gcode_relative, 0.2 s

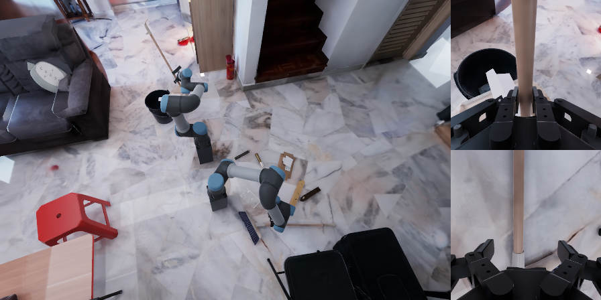R 379 -562 102, -9 -36 -93, -25 -89 37, 85. L -86 781 602, -33 65 -69, 82 56 14, 17. Camera -92 -812 1918, 14 49 -86, 96 -28 0

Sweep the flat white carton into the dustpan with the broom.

T1 G91 G1 X0.0 Y0.0 Z0.0 A0.0 B0.0 C0.0 S84.7
T2 G91 G1 X-8.7 Y4.2 Z2.5 A-0.7 B-1.9 C0.0 S0.0
